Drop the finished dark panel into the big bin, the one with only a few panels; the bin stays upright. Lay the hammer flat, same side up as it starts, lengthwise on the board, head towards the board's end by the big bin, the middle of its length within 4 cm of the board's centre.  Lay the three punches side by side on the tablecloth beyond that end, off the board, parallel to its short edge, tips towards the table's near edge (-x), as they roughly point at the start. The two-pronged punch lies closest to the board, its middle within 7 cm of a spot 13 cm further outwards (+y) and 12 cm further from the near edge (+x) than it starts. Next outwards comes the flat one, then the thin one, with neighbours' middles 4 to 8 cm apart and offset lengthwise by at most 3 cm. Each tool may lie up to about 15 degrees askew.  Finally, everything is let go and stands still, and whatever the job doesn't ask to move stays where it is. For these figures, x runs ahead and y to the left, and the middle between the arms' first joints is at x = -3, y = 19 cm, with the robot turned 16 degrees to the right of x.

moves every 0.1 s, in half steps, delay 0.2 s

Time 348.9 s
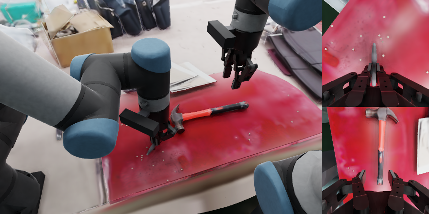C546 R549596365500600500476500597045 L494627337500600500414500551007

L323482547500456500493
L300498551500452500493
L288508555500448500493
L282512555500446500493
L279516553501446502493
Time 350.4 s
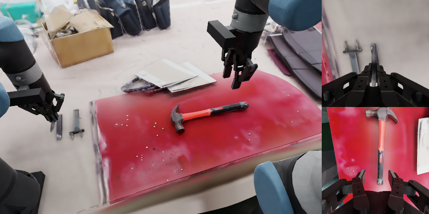C546 R549596365500600500476500597045 L410624358500600501402501481007

L453572499498490501493
L474552497
L487534495
L491520495
L493512495
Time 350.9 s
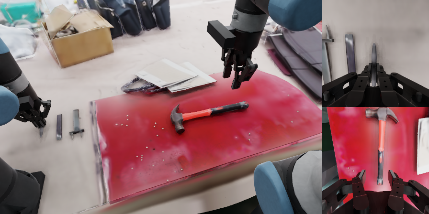C546 R549596365500600500476500597045 L398633359500600500404500471007

L495508494
L496506495
L496504495
L496502497
hold
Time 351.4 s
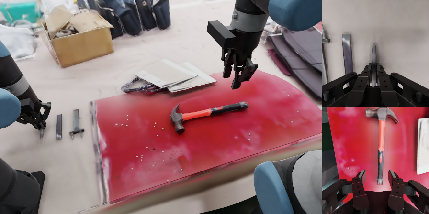C546 R549596365500600500476500597045 L397635359500600500404500471007

hold
hold
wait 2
L502498499500500500521
L503498501500500500521
L503498501500500500521
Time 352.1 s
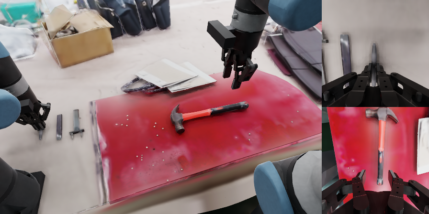C546 R549596365500600500476500597045 L397635359500600500404500471007

L503498501500500500521
L501498502500500500516
hold
hold
hold
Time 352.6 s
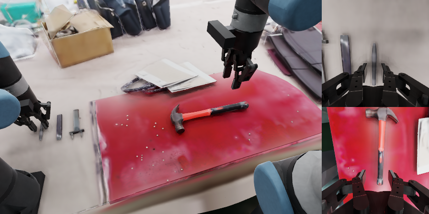C546 R549596365500600500476500597045 L397635358500600500404500471028

L501486502
L500474500
L500446500
L500420500
L500390500
L499366498
